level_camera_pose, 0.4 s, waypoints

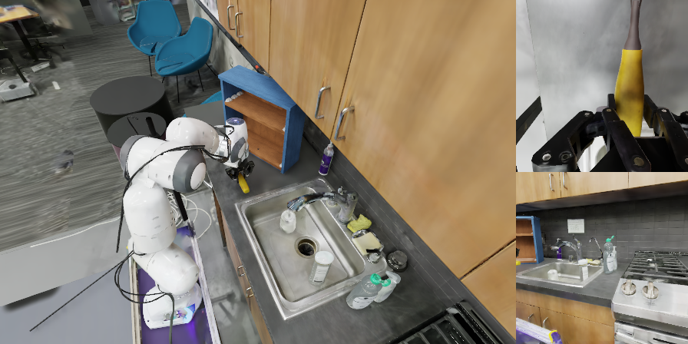R -79 962 856, 2 100 1, 92 -2 39, 32. Camera 1160, 0 73 68, 100 0 0
R480741464502600501592498539032

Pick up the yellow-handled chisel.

R478749473500600500593500538000
